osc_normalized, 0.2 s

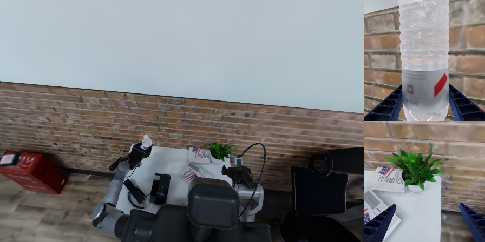R 445 -232 229, 82 9 -56, 12 -99 2, 103. L 575 349 181, 89 -32 -32, 34 94 -1, 65. Camera -109 65 1265, 65 4 -76, 10 -100 3

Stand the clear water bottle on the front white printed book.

[0.000, 0.000, 0.000, 0.000, 0.000, 0.000, -1.00, 0.002, -0.003, 0.134, 0.003, -0.006, -0.001, 0.53]
